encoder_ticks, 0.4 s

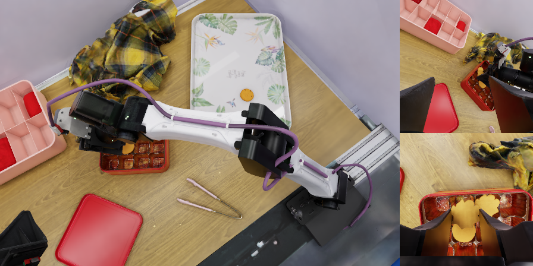R joints 40 138 123 -34 -10 -12, 444 98 82, 37 54 -76, 82 -57 0, 40. L joints -5 45 47 -17 -6 -33, 306 280 290, 96 3 -27, 17 -85 50, 84. Camera 150 -5 752, 24 -16 -96, -58 -82 -1
2507,3622,3443,1658,1937,1909,40,1990,2564,2587,1852,1976,1674,84

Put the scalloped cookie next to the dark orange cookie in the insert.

2510,3628,3442,1665,1921,1897,35,1990,2564,2587,1852,1976,1674,84
